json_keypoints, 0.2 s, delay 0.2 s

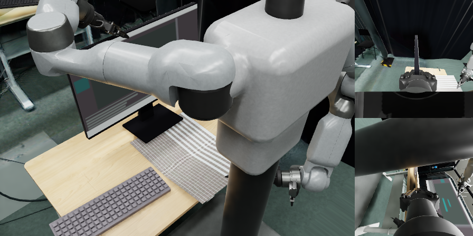R 129 -82 40, 76 64 -14, 19 -1 98, 2. L 624 -32 443, -4 -74 -67, -100 -2 8, 22. Camera -330 579 1044, 55 -50 -67, -68 -74 -1
{"right": {"points": [38.0, -158.8, 57.0, 126.6, -82.0, 29.2, 130.8, -82.2, 51.1]}, "left": {"points": [628.2, 57.4, 522.9, 603.0, -32.4, 444.5, 644.9, -31.5, 441.2]}}

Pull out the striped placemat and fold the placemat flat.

{"right": {"points": [36.8, -158.9, 62.0, 125.2, -82.1, 34.2, 129.1, -82.1, 53.8]}, "left": {"points": [631.4, 58.3, 525.1, 619.1, -31.4, 445.7, 639.1, -30.8, 444.5]}}
